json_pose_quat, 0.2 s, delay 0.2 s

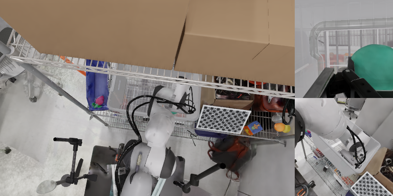R 647 -161 38, -27 -2 -96, 0 100 -2, 60. Camera 324 -40 1328, 28 5 -96, 17 -99 0
{"arm": {"position": [0.647, -0.161, 0.038], "rotation": [0.135, 0.000, -0.991, 0.011], "gripper": 0.060}}

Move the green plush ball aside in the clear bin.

{"arm": {"position": [0.646, -0.165, 0.036], "rotation": [0.128, 0.009, -0.992, 0.017], "gripper": 0.086}}
